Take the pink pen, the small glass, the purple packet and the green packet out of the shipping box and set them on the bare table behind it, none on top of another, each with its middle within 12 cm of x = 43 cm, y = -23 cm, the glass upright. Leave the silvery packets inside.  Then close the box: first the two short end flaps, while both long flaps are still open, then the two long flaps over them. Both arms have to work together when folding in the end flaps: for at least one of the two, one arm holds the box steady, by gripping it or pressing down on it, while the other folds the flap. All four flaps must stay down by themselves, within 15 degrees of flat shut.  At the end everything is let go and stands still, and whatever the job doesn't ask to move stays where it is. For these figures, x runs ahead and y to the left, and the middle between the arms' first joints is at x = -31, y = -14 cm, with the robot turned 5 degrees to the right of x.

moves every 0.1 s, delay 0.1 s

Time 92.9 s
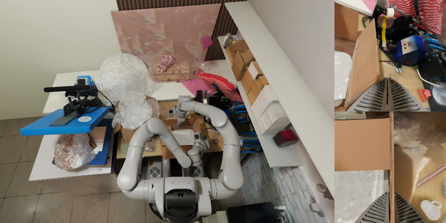C556 R511821431488599500498500600006e571715369 L560804396536566566589455495000e477697362

R500502498 L467487502503505503500
R500502498 L465492501503508504500e477472499
R500502498 L466496500503510505500e477473498
R500502498 L465501500503510506500
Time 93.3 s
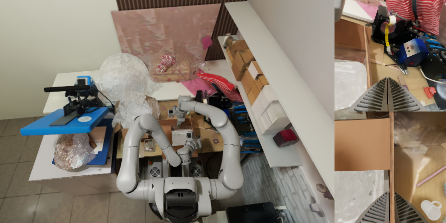C556 R511821431488599499498500600006e571715369 L547801396539565565590460485000e469689363

R500502498 L467505500504510506500
R500502499 L471512499504510506500
R500502499 L479514497503510505500
R500502499 L486513497502508504500e488502503
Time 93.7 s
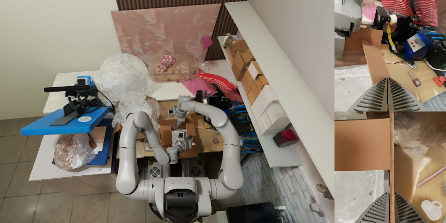C556 R511821431488599499498501600006e571715369 L534804397543564563590468471000e463683362

R500502499 L490512497502507504500e490505504
R500502499 L490515498501506504500
R500502499 L492514498501505504500
R500502499 L495511498501504503500
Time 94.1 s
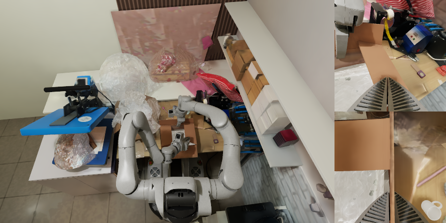C556 R511821431488599499498501600006e571715369 L530808397546565561588473461000e461685363

R500502499 L497508498501503502500
R500502499 L498507498500503502500e493505503
R500502499 L499507498500503501500e491505503
R500502499 L496508499500502502500
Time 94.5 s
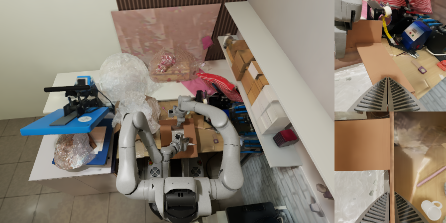C556 R511821431488599499498501600006e571715369 L530811396548565559587476456000e460686364

R500502499 L496508498500502502500
R500502499 L498507497500503502500
R500502499 L499507498500503502500
R500502499 L500504498e496504502
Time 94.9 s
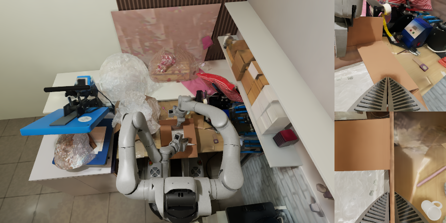C556 R511821431488599499498501600006e571715369 L528813397548565558586478454000e459687364

R500502499 L500502498e496504502
R500502499 L498502499
R500502499 L499502499
R500502499 L499502498
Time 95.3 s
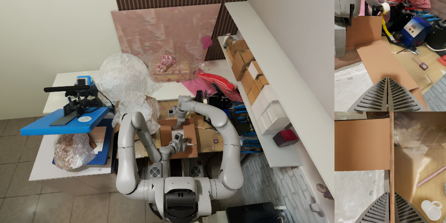C556 R511821431488599499498501600006e571715369 L529813396548566558586478453000e459687365

R500502499 L500502499
R500502499
R500502499
R500502499
R500502499
R500502499
R500502499
R500502499
R500502499 L498498498504500497500
R500502499 L496495496508501494500
R500502499 L496493490511503491500
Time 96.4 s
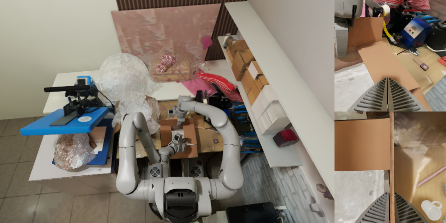C556 R511821431488599499498501600006e571715369 L527813397550562561585479452000e459691365

R500502499 L496491487514504489500e496556511
R500502499 L491493488515503489500e332595499
R500502499 L487498495511499492500e331584492
R500502499 L470496504518496491500e343592471
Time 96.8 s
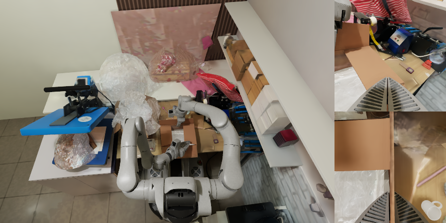C556 R511821431488599499498501600006e571715369 L532809388563548561577472442000e452709367

R500502499 L453502500520495492500e372592453
R500502499 L445514487518495494500e406581445
R500502499 L458519482510496497500e443554454
R500502499 L470521477503497499500
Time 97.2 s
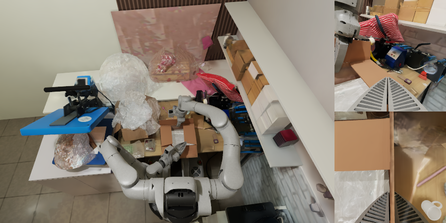C556 R511821431488599499498501600006e571715369 L522807385567525570574477437000e414735357

R500502499 L479513472503500497500
R500502499 L478513469502500497500e472527461
R500502499 L485510479e472519464
R500502499 L481514477501499499500
